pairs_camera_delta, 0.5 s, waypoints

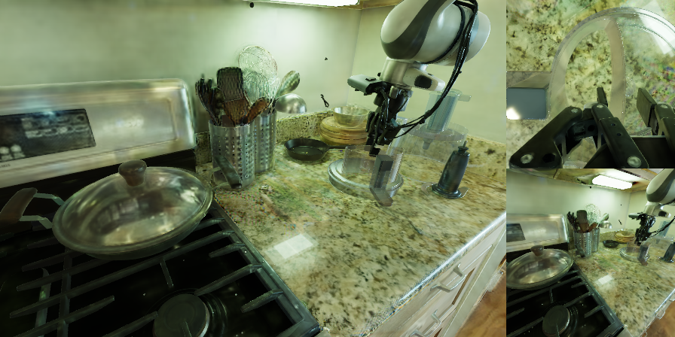R 316 -50 663, -16 88 45, 7 -44 89, 35. Camera 366, -1 -89 -45

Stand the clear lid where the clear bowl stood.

position x=-1 y=-1 z=-3 rotation rx=+0.5 ry=-0.9 rz=+0.0 grip=+1
